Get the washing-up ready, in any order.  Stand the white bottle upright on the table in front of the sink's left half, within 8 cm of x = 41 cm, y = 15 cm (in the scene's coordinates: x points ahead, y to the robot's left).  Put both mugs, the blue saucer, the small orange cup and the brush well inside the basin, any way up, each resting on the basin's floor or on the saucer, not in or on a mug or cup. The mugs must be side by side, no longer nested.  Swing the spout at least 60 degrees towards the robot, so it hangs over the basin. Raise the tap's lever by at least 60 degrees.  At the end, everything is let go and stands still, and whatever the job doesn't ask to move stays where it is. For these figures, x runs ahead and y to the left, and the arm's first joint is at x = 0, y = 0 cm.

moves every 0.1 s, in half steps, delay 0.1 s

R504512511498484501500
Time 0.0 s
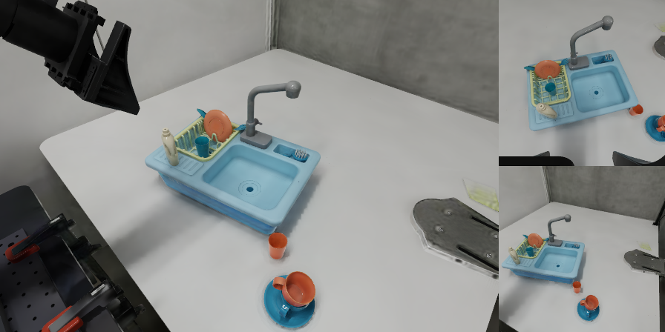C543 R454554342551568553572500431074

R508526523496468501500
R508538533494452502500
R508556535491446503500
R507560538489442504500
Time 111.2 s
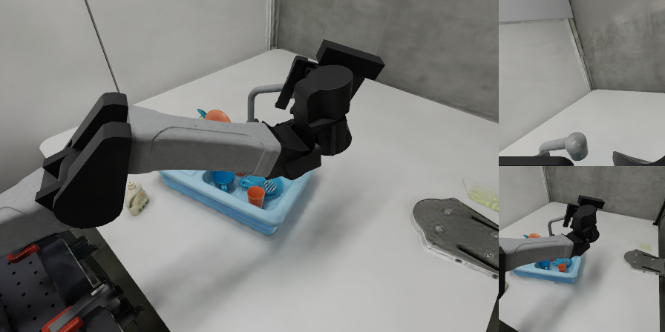C543 R529568379501491600596528501074

R489518510498496505500
R491506505
R496494501
R499494496
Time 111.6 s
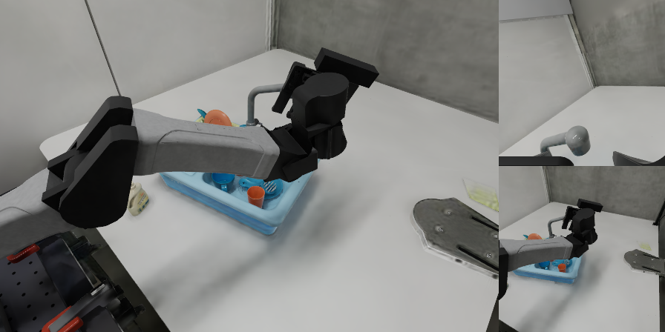C543 R527572381500492600595531503074

R501494496
R501494497
R501494497
R501494497
R501492497
R501494497
R501494497
R501494497
R499494498
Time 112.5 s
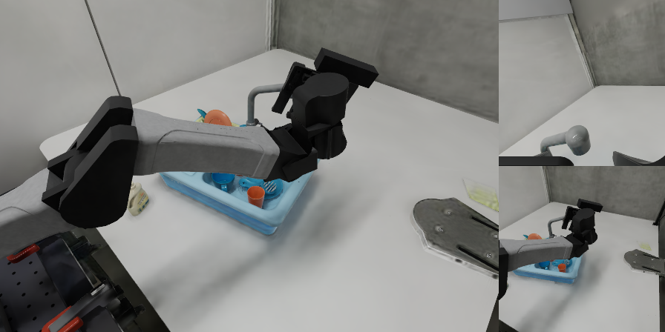C543 R527572381500493600595531503074

R499494498
R499492498
R500486500
R500486500
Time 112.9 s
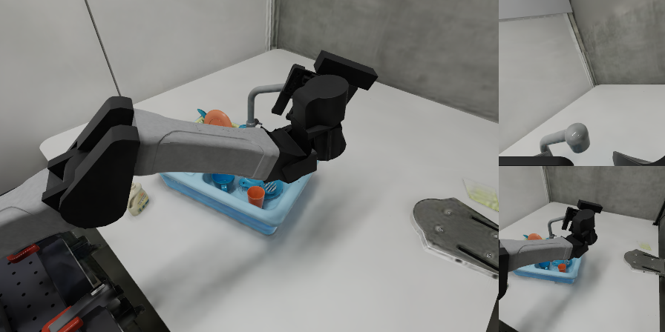C543 R527573381500493600595532503074

R500488500
R499480515506502494500
R497470533509506490500
R500470559511516494500
R500474585511524502500
R501478574510522505500
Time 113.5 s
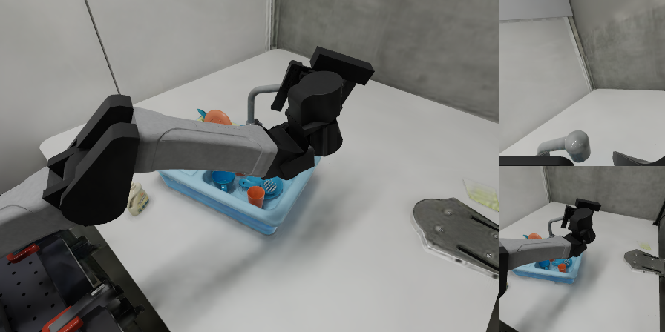C543 R527571384502490600596529501074

R509478567510526505500
R521476554511532507500
R513482538508520504500
R501486521503508503500
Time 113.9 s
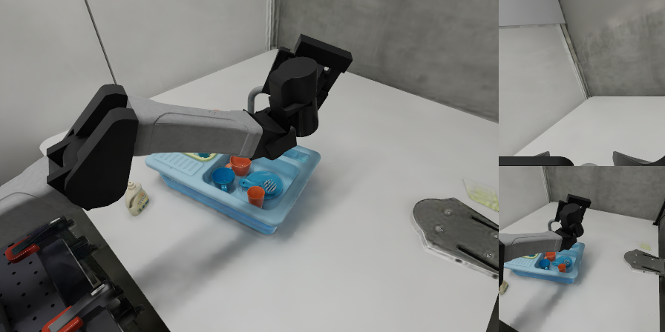C543 R525570396510487599595531495074

R485490505501492497500
R473490495500482494500
R465492480497472491500
R461494469495466487500
